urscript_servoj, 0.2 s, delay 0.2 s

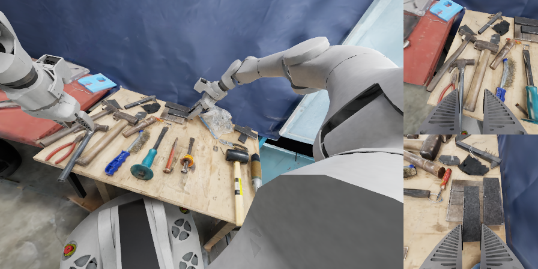R joints 26 -47 -140 -52 71 -2 48, 505 -350 35, 29 37 -88, 85 -52 6, 39. L joints -57 48 137 -125 -142 24 41, 362 110 155, 39 -15 -91, -37 -93 0, 55. Base. Head -27 47. Camera -114 -3 577, 58 -44 -68, -40 -89 23
servoj([0.4562, -0.8215, -2.4482, -0.9151, 1.2323, -0.0413, 0.8361]) # right
rq_move(171) # right
servoj([-0.9954, 0.8462, 2.3983, -2.1805, -2.4858, 0.4180, 0.7093]) # left
rq_move(139) # left
set_base([0.000, 0.000, 0.0000])
set_head([-0.4781, 0.8258])

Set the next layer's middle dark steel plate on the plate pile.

servoj([0.5205, -0.8675, -2.4769, -1.0552, 1.2173, -0.0787, 0.7675]) # right
rq_move(255) # right
rq_move(138) # left
set_base([0.000, 0.000, -0.0001])
